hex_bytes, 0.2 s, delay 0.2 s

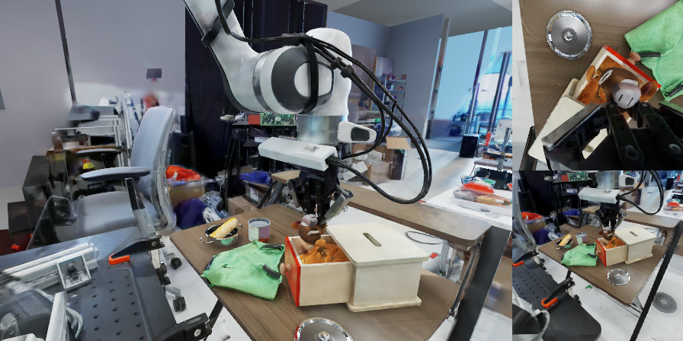R 118 231 472, 0 100 1, -66 0 75, 17. Camera 387, 0 24 97, 100 0 0

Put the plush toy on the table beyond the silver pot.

78994181D800800800FEF
